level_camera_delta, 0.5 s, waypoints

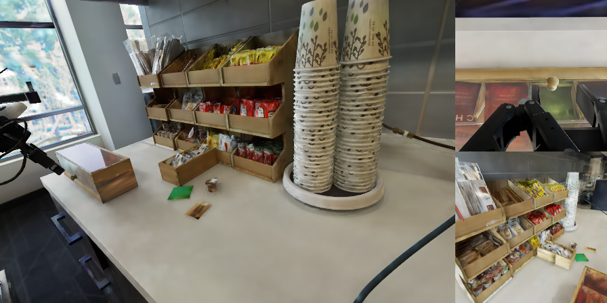R -549 240 601, 29 89 34, -76 1 65, 46. Camera 329, -5 38 92, 99 12 0

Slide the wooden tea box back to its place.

R512539519501500500493
